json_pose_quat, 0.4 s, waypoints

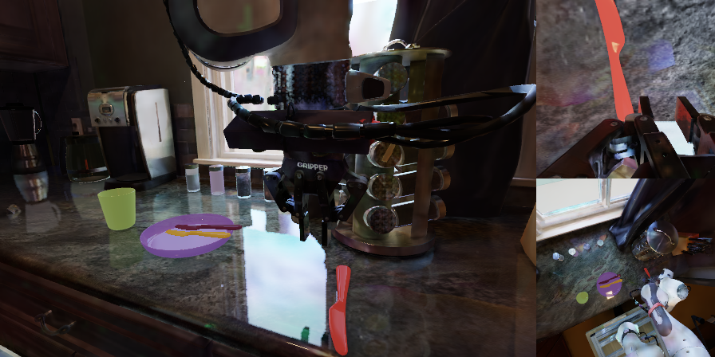R 318 -296 88, 15 1 -99, 2 100 1, 23. Camera -36 -393 252, 88 41 -23, 42 -91 -3
{"arm": {"position": [0.318, -0.296, 0.088], "rotation": [0.075, 0.011, 0.997, 0.004], "gripper": 0.023}}

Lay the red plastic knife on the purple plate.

{"arm": {"position": [0.315, -0.328, 0.083], "rotation": [0.056, -0.049, 0.997, 0.001]}}
